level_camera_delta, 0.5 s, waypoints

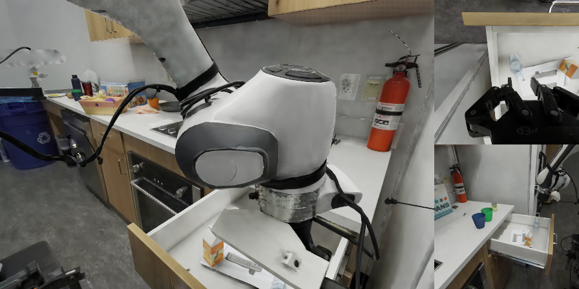R 117 348 278, 11 98 14, -76 -1 65, 43. Camera 537, 0 37 93, 100 0 0

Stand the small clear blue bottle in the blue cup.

R502540501499500500499
